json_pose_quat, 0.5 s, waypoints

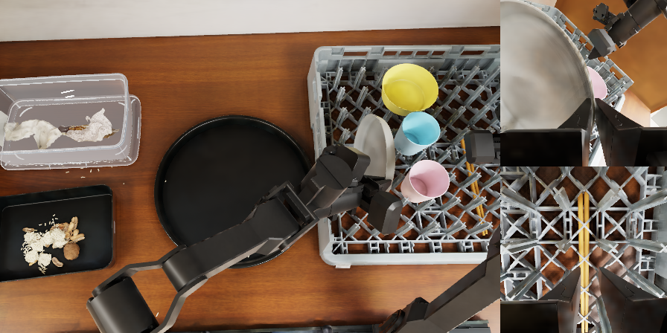R 346 -490 121, 18 -1 -98, -3 -100 0, 16. L 267 -223 204, 32 -88 -35, -70 -47 54, 2. Camera 28 24 905, 37 -1 -93, -3 -100 0
{"right": {"position": [0.346, -0.490, 0.121], "rotation": [0.002, 0.996, -0.015, 0.089], "gripper": 0.016}, "left": {"position": [0.267, -0.223, 0.204], "rotation": [0.454, 0.783, -0.247, 0.345], "gripper": 0.002}}

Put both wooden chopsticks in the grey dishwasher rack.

{"right": {"position": [0.334, -0.498, 0.196], "rotation": [0.052, 0.986, -0.012, 0.157], "gripper": 0.020}, "left": {"position": [0.266, -0.234, 0.170], "rotation": [0.426, 0.799, -0.259, 0.336], "gripper": 0.000}}
